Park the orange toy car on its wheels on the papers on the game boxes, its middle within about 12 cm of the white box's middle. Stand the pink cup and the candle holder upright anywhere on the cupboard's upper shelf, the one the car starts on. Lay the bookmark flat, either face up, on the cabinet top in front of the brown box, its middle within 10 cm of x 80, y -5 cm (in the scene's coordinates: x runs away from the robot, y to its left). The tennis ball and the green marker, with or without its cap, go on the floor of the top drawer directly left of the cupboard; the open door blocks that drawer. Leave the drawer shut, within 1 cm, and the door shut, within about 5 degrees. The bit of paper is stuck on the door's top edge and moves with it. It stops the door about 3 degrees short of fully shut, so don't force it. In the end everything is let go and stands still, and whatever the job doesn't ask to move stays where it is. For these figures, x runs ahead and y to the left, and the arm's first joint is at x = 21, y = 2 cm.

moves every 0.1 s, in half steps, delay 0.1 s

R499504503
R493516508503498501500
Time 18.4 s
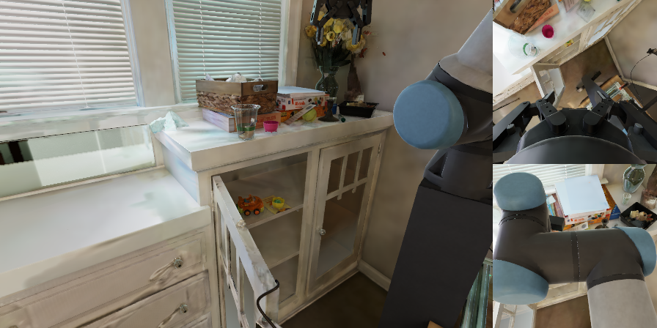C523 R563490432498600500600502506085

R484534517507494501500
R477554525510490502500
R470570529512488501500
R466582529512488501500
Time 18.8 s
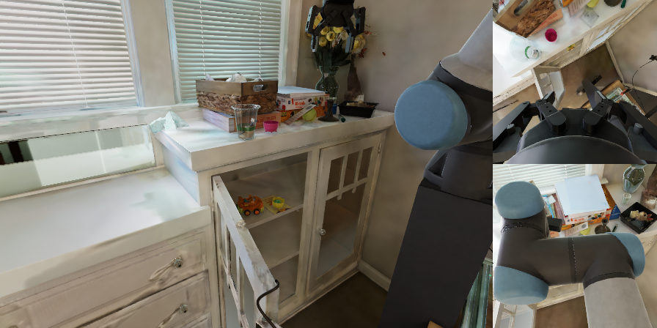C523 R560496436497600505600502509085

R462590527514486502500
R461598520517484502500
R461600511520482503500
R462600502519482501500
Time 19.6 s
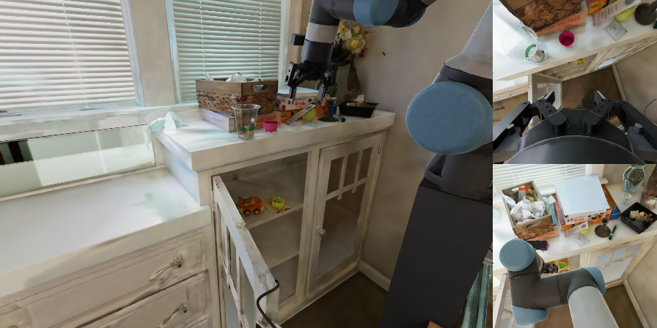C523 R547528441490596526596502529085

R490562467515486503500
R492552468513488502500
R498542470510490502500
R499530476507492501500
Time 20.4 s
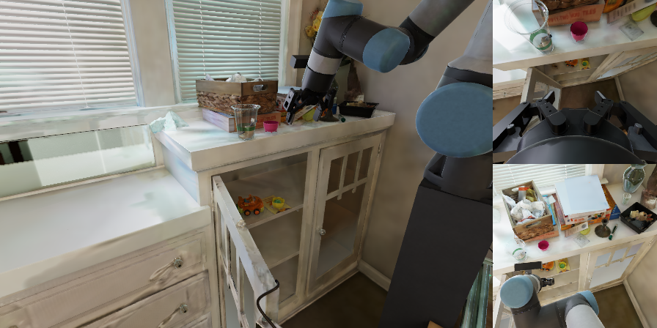C523 R544541434484592537592500539085

R503504496
R501504497
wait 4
R498502501
R491510505503500501500
R481522512504498503500
R472536515505496502500
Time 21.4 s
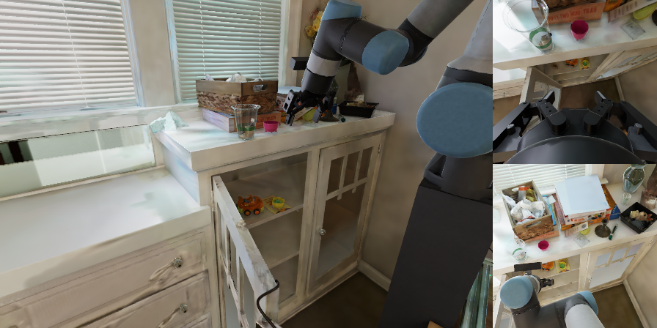C523 R544543434484591537592500540085

R465546519505494502500
R458558515508494503500
R454566515509494504500
R455576510509494504500
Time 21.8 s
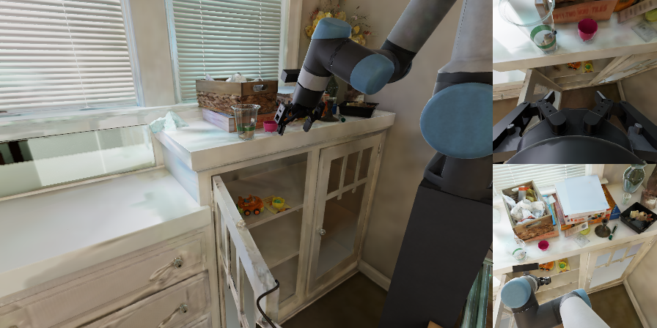C523 R537551437481589541590500543085

R459582503509492504500
R463586494509492504500
R468586487509492504500
R475584482507494505500
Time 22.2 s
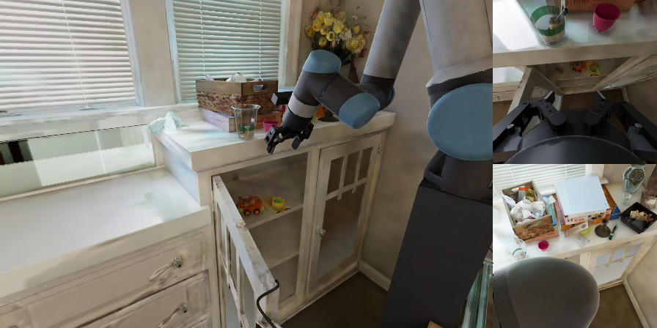C523 R530566437477586545588500547085

R482580478507494505500
R489574474507494505500
R495564473506494503500
R498552474506496503500
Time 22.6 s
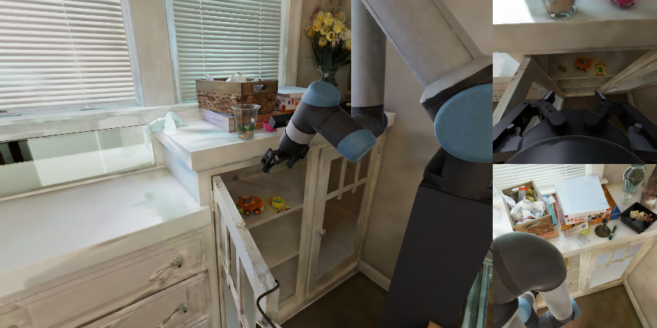C523 R527580433472583548587500550085

R500538479
R500524487
R500512496
R497504499
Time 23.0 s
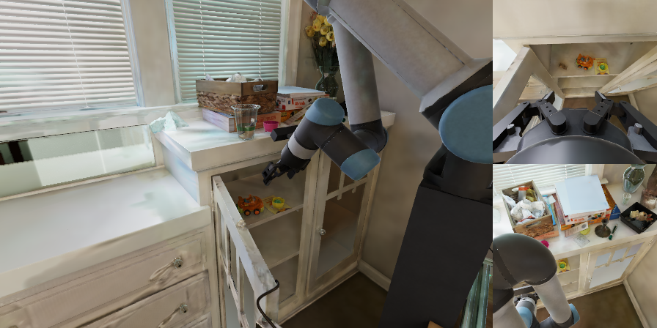C523 R527587429471582549586500551085

hold
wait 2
R490508512502498504500
R471526540507498505500
R445554576515498510500
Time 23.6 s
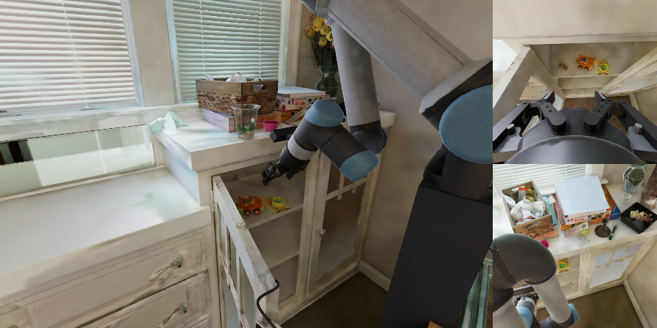C523 R526588431469581550586500552085

R430582607520500512500
R429604623524500517500
R440616622524500517500
R457620611526500516500
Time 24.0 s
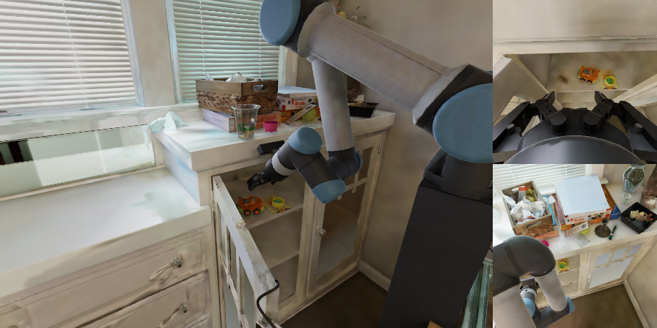C523 R514602449463571560585501552085

R475610590524500512500
R489592565521500509500
R498560539513500507500
R502528517506500503500
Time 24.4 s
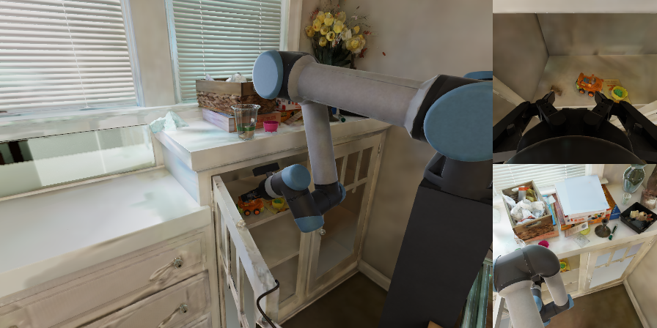C523 R509621465457558569585500553085

R503508505
hold
hold
hold
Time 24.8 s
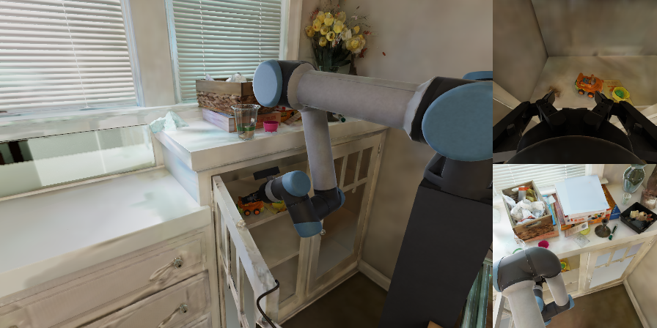C523 R509623466457557570585500552085

R496512514499506498500
R484538547498522501500
R468560582500540500500
R457566599504552503500
R456548589505550502500
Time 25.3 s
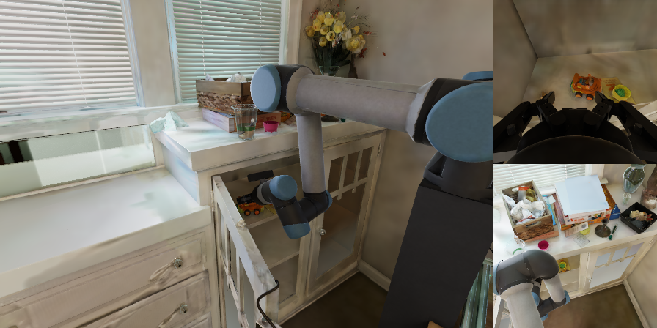C523 R505630476469557576593500538085

R465528559505536502500
R483512524503516501500
R496504505
hold
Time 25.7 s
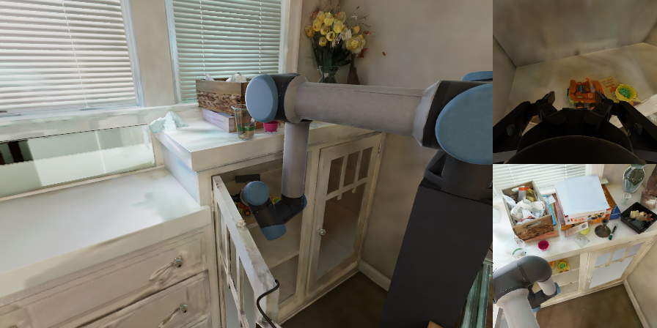C523 R500635486484554583598500519085

hold
hold
R497504511500500500485
R493508522500502500485
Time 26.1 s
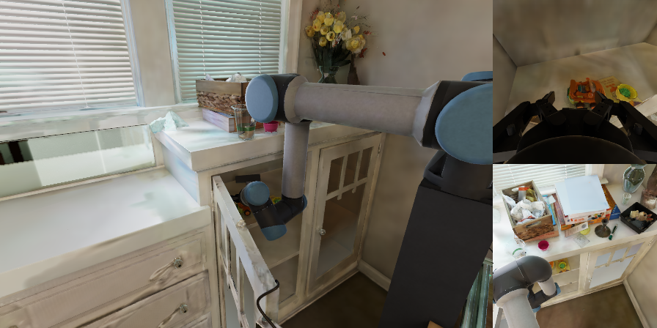C523 R500635486484554582598500519085

R493510526500502500486
R493510526500502500484
R494508528500500500486
R493508526500500500486
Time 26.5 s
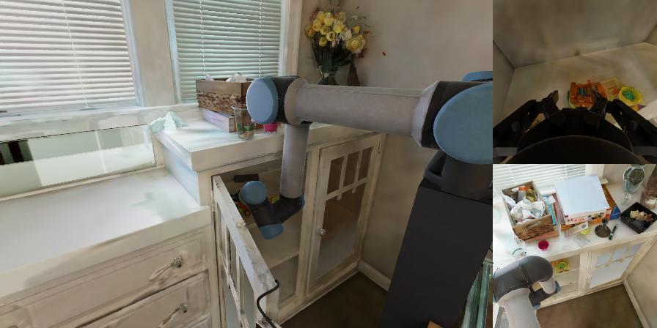C523 R498636490484554583598501518066

R493510526499502498481
R492512527499502498486
R494508523500502500485
R498512522
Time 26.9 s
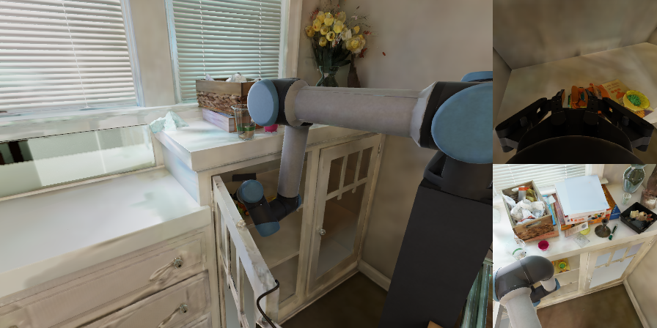C523 R497638495485554583598500518043

R498518522
R497522524
R498516517
R499512512
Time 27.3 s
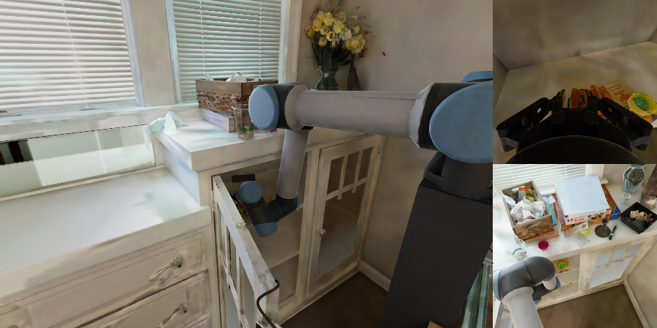C523 R496640498485554583598501517041

R501506506499500498460
R502504504499500498460
R503502501500500500460
R501498502500500500473
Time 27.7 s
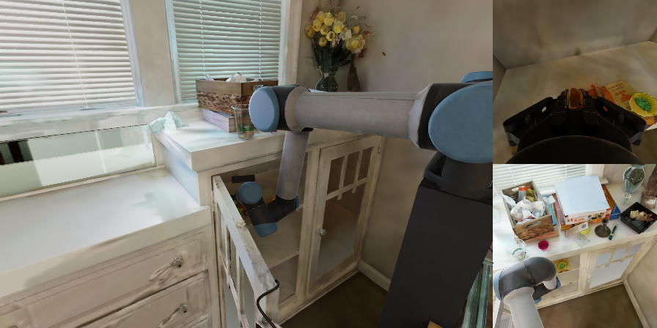C523 R496642499485554583598500517022

R501500502500500500483
R501500502500500500483
R499500503500500500483
hold
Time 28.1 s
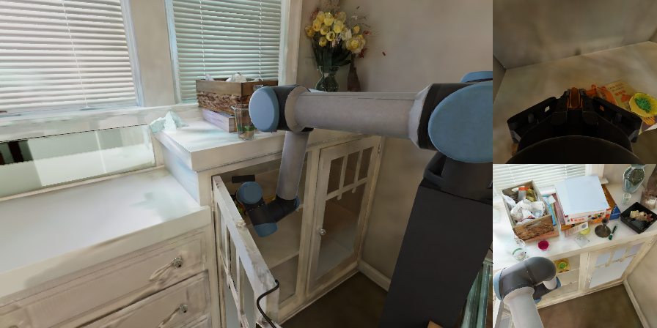C523 R496642499485554583598500517017

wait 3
R504484482
R506470465
R507466462
R502474474501496502490
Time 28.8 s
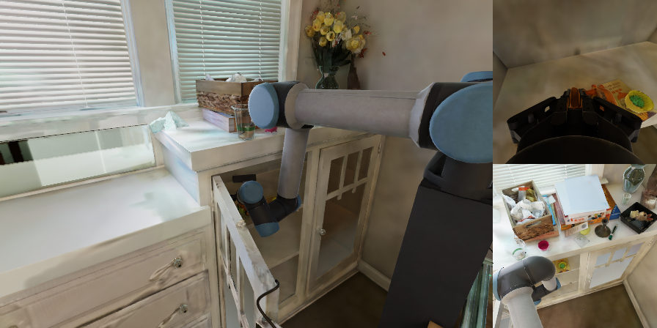C523 R497639496486555582598499517017

R502480483
R501480484504494503490
R501480488
R499482489
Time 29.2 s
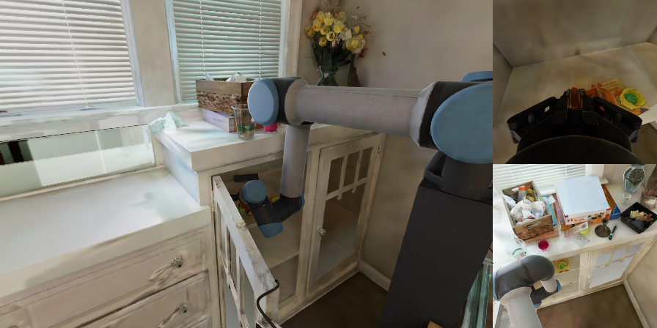C523 R499637492484554582598500520017

R499484489501496502490
R499484489
R497484490
R498484492503498501490
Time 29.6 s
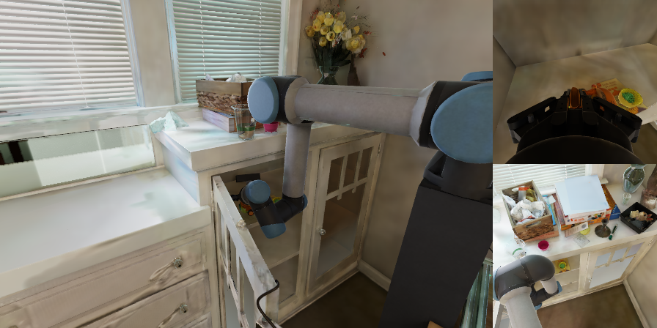C523 R500636490482554582598500522017

R497484495
R497484495
R495484496501498502490
R495484494
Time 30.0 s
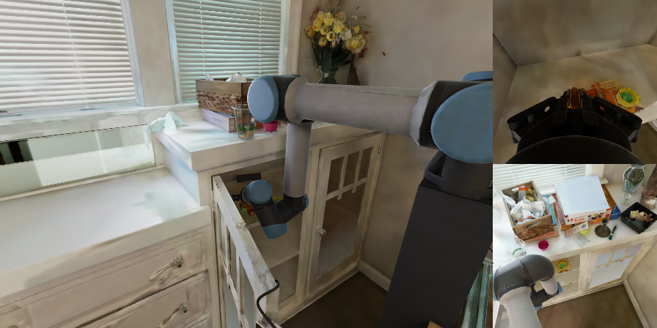C523 R501635488481554582597500522017

R495486496
R496486497503498501490
R496486497
R496486497
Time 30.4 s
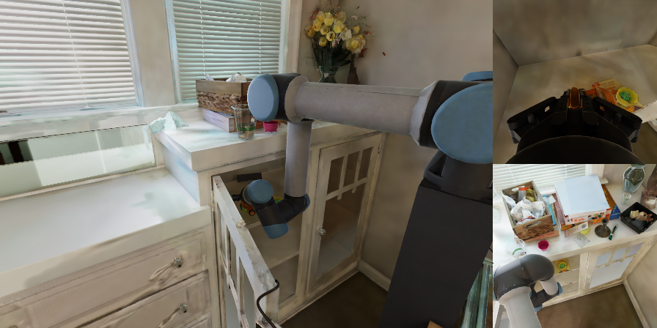C523 R501634487481554582597499523017

R496488497502498504490
R495488496
R495488496
R498488496
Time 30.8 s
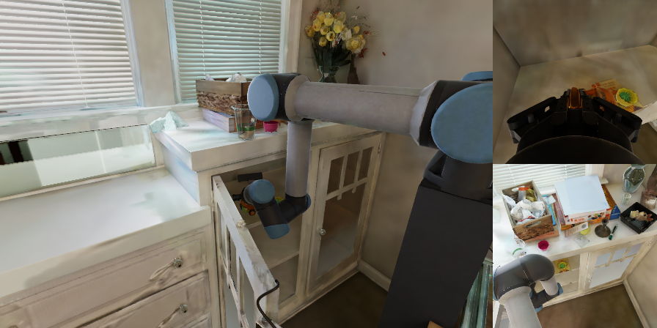C523 R501634487479554582597500524017

R496488497503498501490
R496486497
R496488497
R496492497
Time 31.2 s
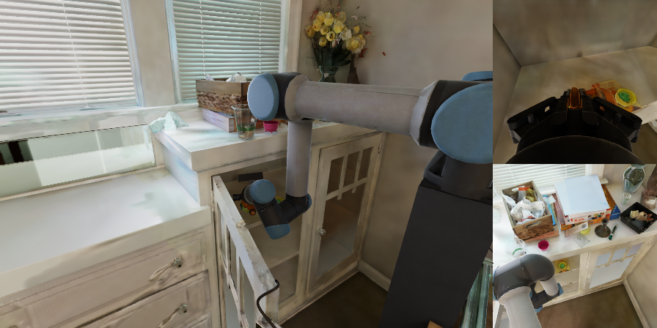C523 R501633486479553582597500525017

R495492498
R494492501
R496492500
R494492501
R496494500
R496496500
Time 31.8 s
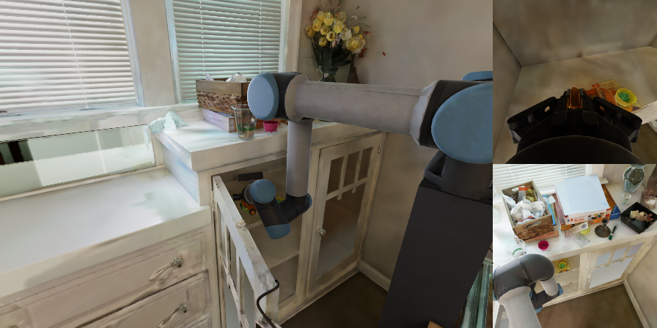C523 R501632486479553582597500525017

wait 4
R504494491500496500490
R510488481500492500490
R514484475500490500490
R515484476503492501490
